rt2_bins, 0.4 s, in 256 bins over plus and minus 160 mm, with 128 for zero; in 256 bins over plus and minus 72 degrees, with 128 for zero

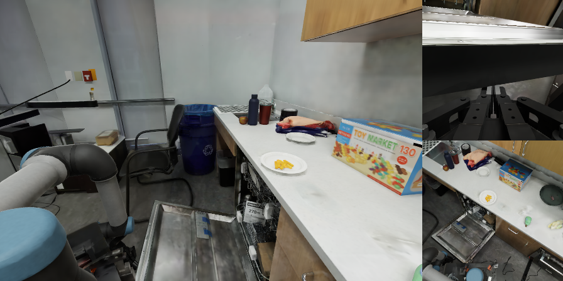R 206 335 359, 37 -79 -49, -82 -52 23, 1. Camera 93 -335 1234, 64 68 -36, 73 -69 -1

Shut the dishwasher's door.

0 129 127 131 128 128 128 254
